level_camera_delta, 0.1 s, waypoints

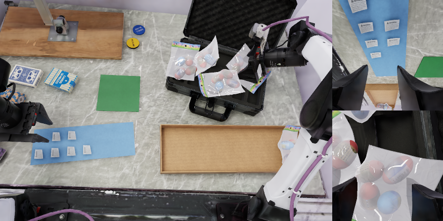R 317 631 453, -75 59 30, 40 5 91, 67. L -272 603 196, 7 100 -1, 2 1 100, 46. Camera 707, 8 91 41, 100 -9 0

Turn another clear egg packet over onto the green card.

R501456500501500499493 L501501500500500500501
